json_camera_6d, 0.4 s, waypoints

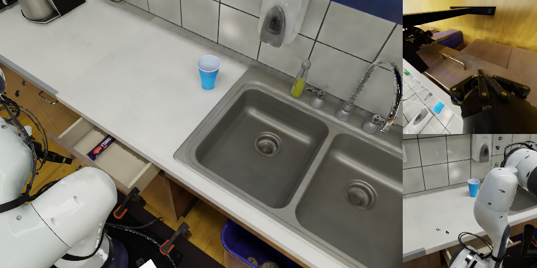R -513 104 1175, 67 31 67, -68 -10 73, 0. Camera 1098, 0 -56 -83
{"arm": {"position": [-0.513, 0.104, 1.175], "rotation": [-0.292, 0.945, -0.149, -0.681, -0.096, 0.726], "gripper": 0.000}}

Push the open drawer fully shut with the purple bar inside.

{"arm": {"position": [-0.465, 0.049, 1.217], "rotation": [-0.109, 0.994, -0.012, -0.663, -0.063, 0.746], "gripper": 0.000}}
